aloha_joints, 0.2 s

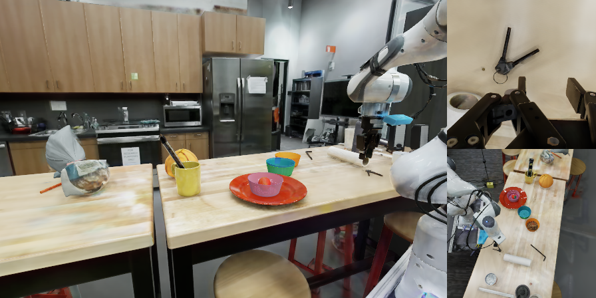R joints -47 -19 -1 -140 3 122 -43, 296 -320 79, 2 3 -100, 12 99 3, 49. Camera -40 654 330, 78 -58 -24, -60 -80 -1
[-0.828, -0.335, -0.016, -2.443, 0.046, 2.125, -0.752, 0.56]

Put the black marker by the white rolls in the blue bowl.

[-0.940, -0.298, -0.023, -2.457, 0.003, 2.181, -0.583, 0.55]
